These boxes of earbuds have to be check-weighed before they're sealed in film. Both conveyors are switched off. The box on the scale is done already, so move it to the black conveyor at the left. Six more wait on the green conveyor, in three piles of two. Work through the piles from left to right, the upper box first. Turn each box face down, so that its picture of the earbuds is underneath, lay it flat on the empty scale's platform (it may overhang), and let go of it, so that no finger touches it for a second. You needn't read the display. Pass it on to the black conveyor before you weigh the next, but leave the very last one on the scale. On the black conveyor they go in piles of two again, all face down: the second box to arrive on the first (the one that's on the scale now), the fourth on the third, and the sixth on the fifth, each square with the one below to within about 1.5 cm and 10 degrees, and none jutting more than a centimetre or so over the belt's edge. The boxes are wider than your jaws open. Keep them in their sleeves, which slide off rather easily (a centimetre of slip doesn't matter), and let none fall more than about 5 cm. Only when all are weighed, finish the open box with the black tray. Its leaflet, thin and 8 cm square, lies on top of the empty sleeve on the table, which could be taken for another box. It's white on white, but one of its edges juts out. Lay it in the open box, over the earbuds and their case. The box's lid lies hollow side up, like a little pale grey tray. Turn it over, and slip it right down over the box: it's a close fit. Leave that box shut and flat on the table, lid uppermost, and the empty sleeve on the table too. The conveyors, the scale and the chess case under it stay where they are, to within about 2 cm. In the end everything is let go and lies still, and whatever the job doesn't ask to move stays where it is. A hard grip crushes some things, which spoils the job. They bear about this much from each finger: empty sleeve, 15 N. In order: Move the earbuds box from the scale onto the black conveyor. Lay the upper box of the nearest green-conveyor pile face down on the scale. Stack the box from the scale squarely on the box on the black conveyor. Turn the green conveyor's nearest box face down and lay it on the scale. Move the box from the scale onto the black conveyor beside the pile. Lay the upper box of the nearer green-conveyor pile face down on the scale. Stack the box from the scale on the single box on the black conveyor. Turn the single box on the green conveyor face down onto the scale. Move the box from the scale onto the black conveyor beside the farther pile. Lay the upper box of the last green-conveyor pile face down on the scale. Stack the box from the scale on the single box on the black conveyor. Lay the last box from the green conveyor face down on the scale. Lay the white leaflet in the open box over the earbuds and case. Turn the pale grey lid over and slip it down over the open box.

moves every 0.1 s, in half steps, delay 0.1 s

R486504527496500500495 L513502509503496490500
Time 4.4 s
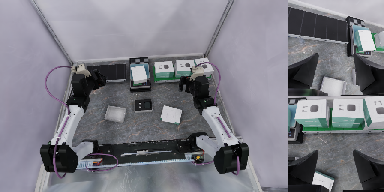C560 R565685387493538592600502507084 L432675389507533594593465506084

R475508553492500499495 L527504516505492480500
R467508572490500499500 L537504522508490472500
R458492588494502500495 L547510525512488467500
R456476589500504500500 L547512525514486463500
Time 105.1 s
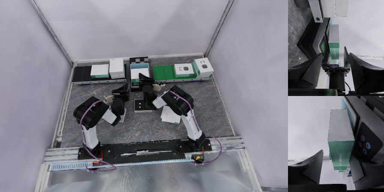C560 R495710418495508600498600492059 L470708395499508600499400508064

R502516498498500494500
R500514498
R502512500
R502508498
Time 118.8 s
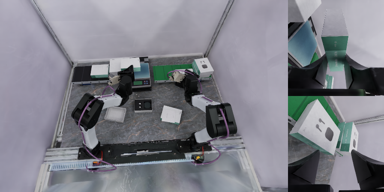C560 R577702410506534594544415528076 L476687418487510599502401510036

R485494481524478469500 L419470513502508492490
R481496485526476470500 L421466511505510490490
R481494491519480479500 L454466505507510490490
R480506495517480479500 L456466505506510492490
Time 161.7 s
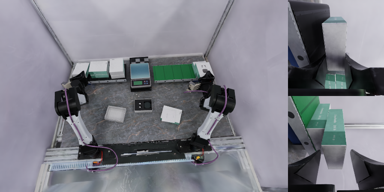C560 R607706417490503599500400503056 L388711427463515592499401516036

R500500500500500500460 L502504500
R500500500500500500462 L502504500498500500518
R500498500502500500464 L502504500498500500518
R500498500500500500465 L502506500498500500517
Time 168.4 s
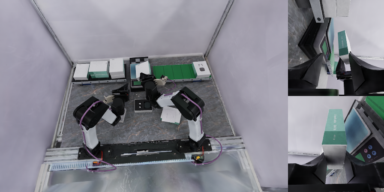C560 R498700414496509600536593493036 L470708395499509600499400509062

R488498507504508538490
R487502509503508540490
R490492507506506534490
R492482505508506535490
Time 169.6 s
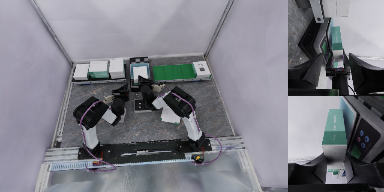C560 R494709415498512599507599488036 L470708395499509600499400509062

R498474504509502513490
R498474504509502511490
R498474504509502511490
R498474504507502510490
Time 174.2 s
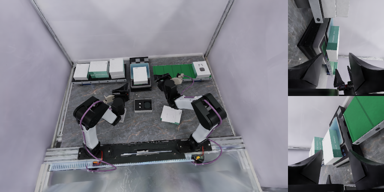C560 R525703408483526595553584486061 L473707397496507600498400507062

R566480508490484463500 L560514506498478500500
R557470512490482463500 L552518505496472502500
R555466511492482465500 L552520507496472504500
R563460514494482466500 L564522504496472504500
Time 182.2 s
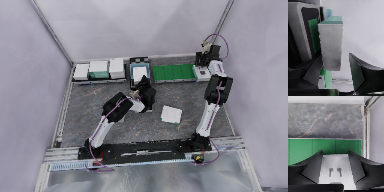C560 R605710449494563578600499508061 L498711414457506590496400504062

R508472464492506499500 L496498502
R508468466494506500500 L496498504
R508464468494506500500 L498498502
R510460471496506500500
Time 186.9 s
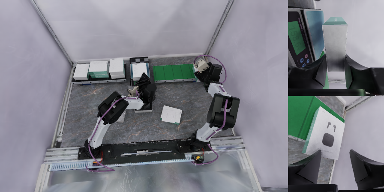C560 R607702418506546589573437527069 L497699414457506590499400506036

R493458480526480466500 L496410502
R495462478528478462500 L468416504500504496490
R497460480531478460500 L439420508500504494490
R497464484528480462500 L429436510500502494490
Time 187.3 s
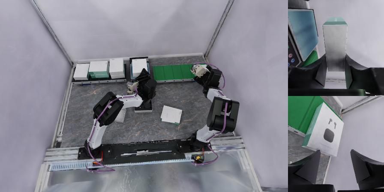C560 R607703413505539592559425528072 L495687415458506590499400507036

R495462488528480462500 L415464509
R494458494530478462500 L415490507498504498490
R495458492530478462500 L416508503496508502490
R494464494530478462506 L412504504498508500490
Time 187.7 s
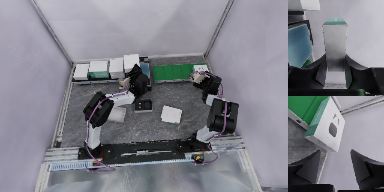C560 R608706409503533594545415528072 L481685417456508589499400509036

R492468496530478462506 L411488506502508496490
R492474498531478460505 L413476507506508492490
R492490501526478462500 L416474505506510492490
R490500505526478462500 L416478505506510494490
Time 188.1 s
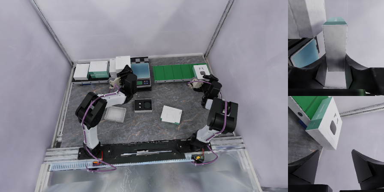C560 R608707407500525597529407524078 L466687419456511589500401512036

R490500507526478462500 L418482505506510496490
R489512511529478460500 L420482505506510496490
R491522513529478460500 L420482505506510496490
R491530517531478458500 L420480505508510495490
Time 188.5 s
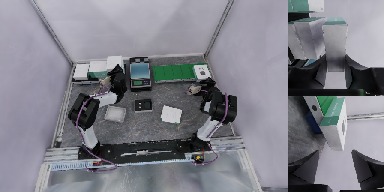C560 R608717407495521598514403521078 L451688421456513589500401514036

R491504513528482468500 L420478505508510495490
R489468511528486474500 L420476503510512497490
R491436513527490482500 L424476503510512497490
R493446510521494487500 L424474503510512497490
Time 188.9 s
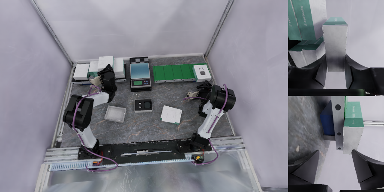C560 R607723408492517598504402517078 L437690422456515589499401516036

R494462508514494493500 L426472505510512497490
R494468508510496495500 L426470503510512499490
R496476506508496497500 L426468503512512499490
R498482504504498496500 L426468503512512499490
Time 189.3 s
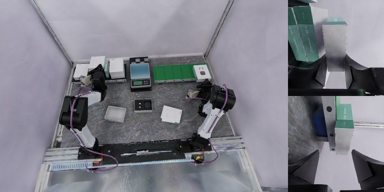C560 R607720408490512599500401512078 L422691424457516589499402517036

R498484504 L426468503512514499490
R500486504 L456466501512512501490
R500492504 L458466503512512501490
L453466507512512501490
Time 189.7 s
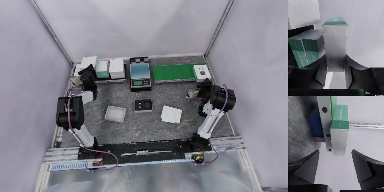C560 R606717409490510599498400509078 L407691424457518588498402519036

R500506502 L437466512512514501490
R500506502 L445464513512510501490
R502506502 L439464516512508503490
R502506502 L447472521510512503490
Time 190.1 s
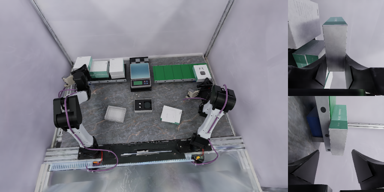C560 R606717409490510599498400509078 L397690424458517589497402518036

R502506500 L448480523508514502490
R502504500 L453484519506512502490
R500504500 L469498514506510502490
L493504514508510502490
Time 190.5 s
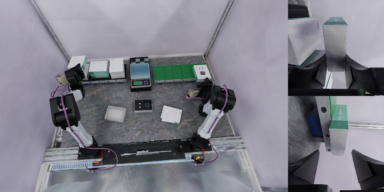C560 R607717409490510599498401510078 L386691426459518589498402519036

L501510514508510502490
L503506514512510503490
L501496512514508503490
L501488510516506505490
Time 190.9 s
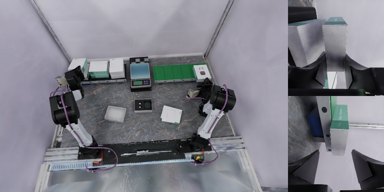C560 R607717409490510599499401510078 L387697427462521590497402522036

L498486506516506505490
L496488504514504505490
L496492504514504503490
L498494504512504503490
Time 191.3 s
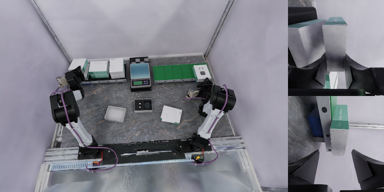C560 R607717409490510599499401510078 L386698427462520590498402521036

L502492502512504503490
L502488502512504503490
L502484500512504503490
L502484500512504503490
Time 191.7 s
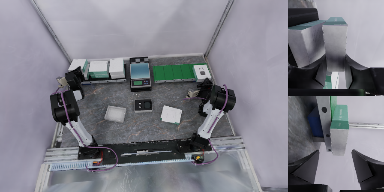C560 R607717409490510599499401510078 L385699428462519591498402520036

L502486500510504503490
L502488500510504503490
L502492498508502502490
L502494498
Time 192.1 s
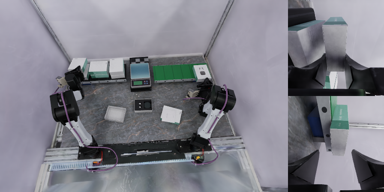C560 R607717409490510599499401510078 L385698428463516592499401517036

L502498500
hold
hold
hold
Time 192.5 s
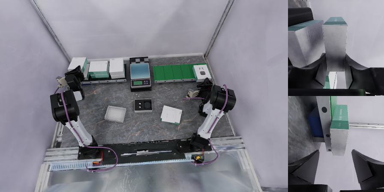C560 R607717409490510599499401510078 L386697428464514592500401515036

hold
R499500510504500502500 L504510500
R499498520506500502500 L508520499496500500490
R500498530508500502500 L510528497
R498498532510502503500 L510532495
R495496524508500504500 L508522497
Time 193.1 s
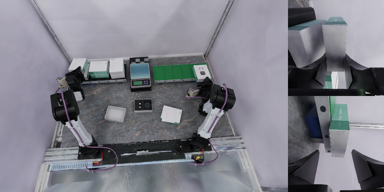C560 R608717413490508599498400508078 L386700427464515592499401516036

R493496522508500504500 L506510498
R493494518508500504500 L506498500
R495494522508500504500 L506498502
R493498516506500504500 L506498500
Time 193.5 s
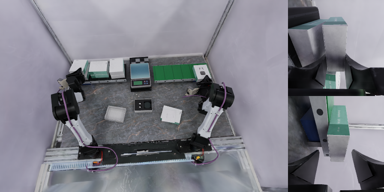C560 R607717416490506599498400505078 L386702427464515592499401516036

R493492514506500504500 L508500501
R493488514504502504500 L506500500
R493486516504500504500 L504500500
R493488514
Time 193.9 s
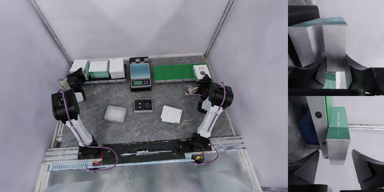C560 R607716417490504599497400504078 L387702427464515592500401516036

R496494508
R496498504500500506500
R496500502500500506500
R496500504500500506500
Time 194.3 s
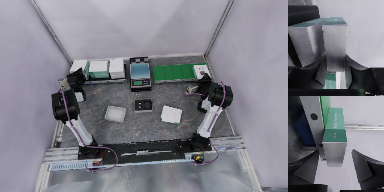C560 R607715418490503599497400503078 L387702427464515592500401516036

R496500504500500506500
R496500504
R496500502
hold
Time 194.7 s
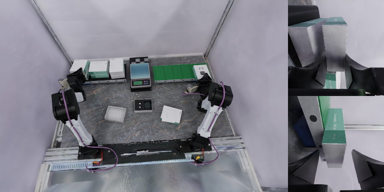C560 R606715419490503599499400503078 L387702427463515592500401516036

hold
hold
hold
hold
R500498500500500500460 L502502500
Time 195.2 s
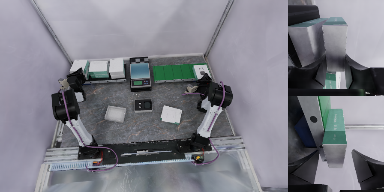C560 R606716419490503599500400503078 L387702427463515592500401516036

R500498500500500500460 L504504502
R500498500500500500460 L504504502
R500498500500500500460 L504504502
R500498500500500500463 L504504502498500500518
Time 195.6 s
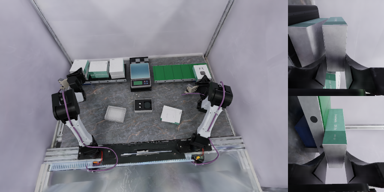C560 R606716419490503599500400503036 L387702427464515592500401516036

R500498500500500500465 L504506502498500500518
R500498500500500500465 L502506502498500500517
R500498500500500500465 L502508500
L500510500
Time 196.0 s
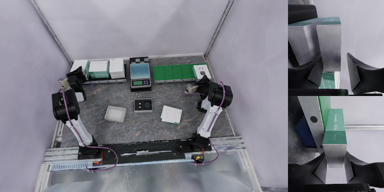C560 R606716419490503599500400503036 L387701427463514592500401515053

L500512500
L500512500
L500510500
L500510500
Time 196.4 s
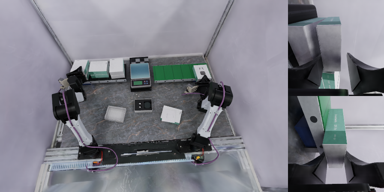C560 R606716419490503599500400503036 L387701427463514592500401515053

R500480498 L500510500
R502460498 L500510500
R498430498499500512490 L507508482492500498500
R494406496500502524490 L512506463488500495500
R494412494502502526490 L515502457488500495500
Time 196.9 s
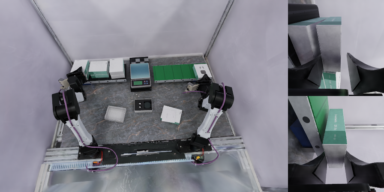C560 R606709419490505599505400506036 L388703426463516592499401517052

R466436492502502534490 L522498443484500495500
R440472492495500540490 L524494437484500495500
R440498494492500536490 L521494445486500495500
R435498490494502532490 L534484440490506499500
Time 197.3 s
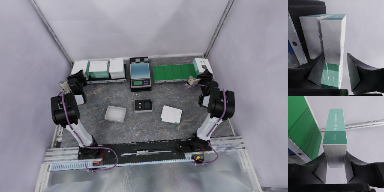C560 R600699419489503599518402505036 L390703419464523590498403523053

R441490488500506530490 L544474439494510504500
R433486488502508530490 L559470428494514508500
R447484489504506524490 L548472441496512508500
R446478491504508524490 L545476451495518512495
